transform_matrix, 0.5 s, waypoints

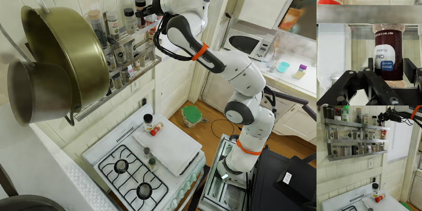R 711 -122 835, 89 -17 -42, 18 98 -1, 49. Camera 228 571 1165, 31 -55 -77, -87 -49 0
matrix: -0.418 0.182 0.890 0.711 0.065 0.983 -0.170 -0.122 -0.906 -0.013 -0.422 0.835; gripper: 0.049

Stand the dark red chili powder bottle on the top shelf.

matrix: -0.411 0.183 0.893 0.716 0.067 0.983 -0.171 -0.127 -0.909 -0.010 -0.417 0.832; gripper: 0.009
